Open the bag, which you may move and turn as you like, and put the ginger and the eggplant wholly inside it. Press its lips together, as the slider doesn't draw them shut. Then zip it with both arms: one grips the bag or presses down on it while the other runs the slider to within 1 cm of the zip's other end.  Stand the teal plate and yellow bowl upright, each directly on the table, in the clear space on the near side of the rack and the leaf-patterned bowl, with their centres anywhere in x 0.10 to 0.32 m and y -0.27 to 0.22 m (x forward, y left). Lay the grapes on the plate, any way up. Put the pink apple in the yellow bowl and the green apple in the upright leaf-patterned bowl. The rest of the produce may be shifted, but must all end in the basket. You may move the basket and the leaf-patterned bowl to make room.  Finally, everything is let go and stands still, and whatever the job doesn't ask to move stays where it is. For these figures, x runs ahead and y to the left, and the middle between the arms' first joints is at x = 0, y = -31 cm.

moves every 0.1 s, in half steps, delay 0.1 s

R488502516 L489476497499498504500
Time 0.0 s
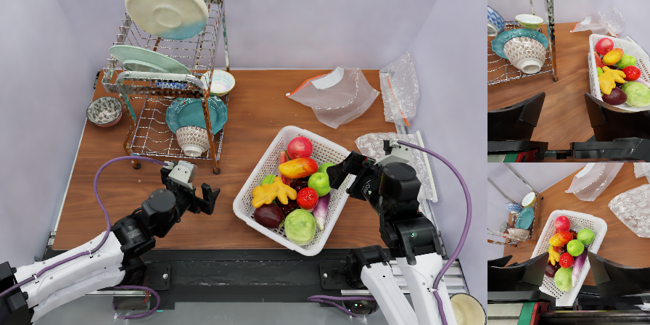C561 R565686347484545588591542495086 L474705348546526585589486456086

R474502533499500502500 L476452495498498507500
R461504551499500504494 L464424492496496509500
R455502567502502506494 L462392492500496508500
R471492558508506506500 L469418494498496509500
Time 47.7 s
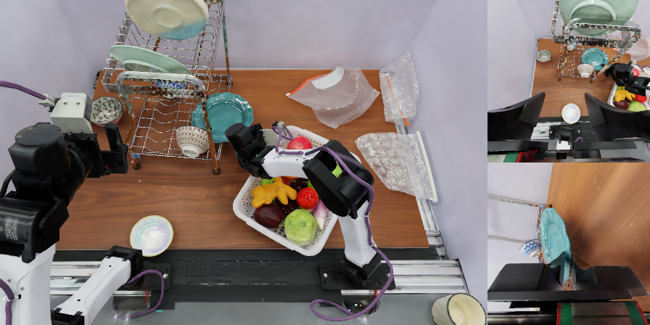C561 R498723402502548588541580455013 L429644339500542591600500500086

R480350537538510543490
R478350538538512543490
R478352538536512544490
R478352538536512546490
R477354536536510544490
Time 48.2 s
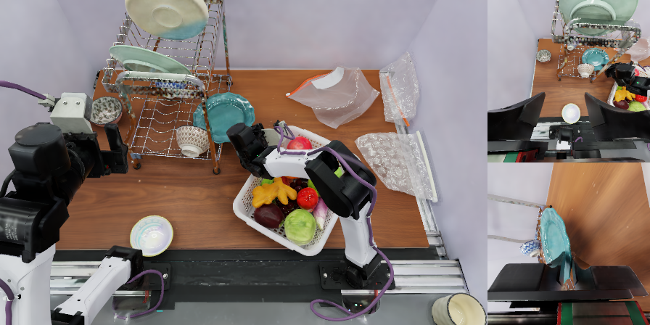C561 R499723402502548588542579455013 L429644339500542591600500500086

R475360536536510544490
R479354535538510545490
R485362534538510543493
R485374534537508541494
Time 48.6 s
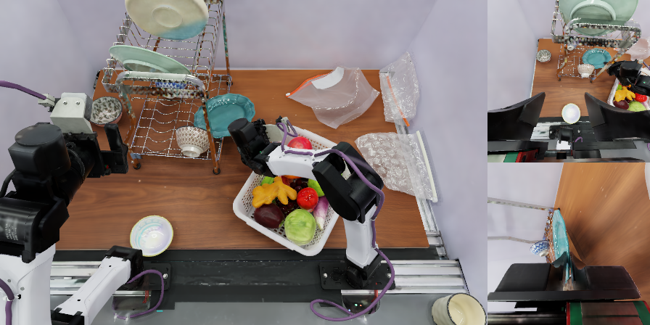C561 R499716403502545589538582458007 L429644339500542591600500500086

R483374534538508543494
R480376533538508543494
R479376533538508545494
R479378533538508545494
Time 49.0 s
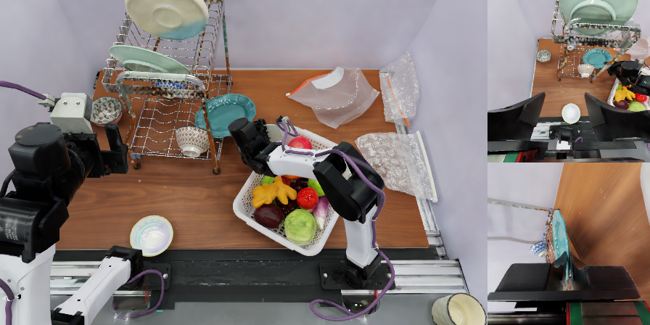C561 R500715403502545589539582458007 L429644339500542591600500500086

R479376533538508545494
R479380533536508544494
R478390531535506542494
R476406532532504539494
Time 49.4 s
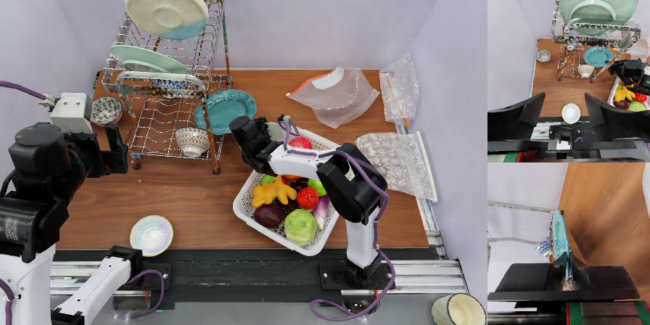C561 R500711403502542591535585460007 L429644339500542591600500500086

R475424530529502533494
R478440525524502526494
R479448521521500521494
R480454516518500518494
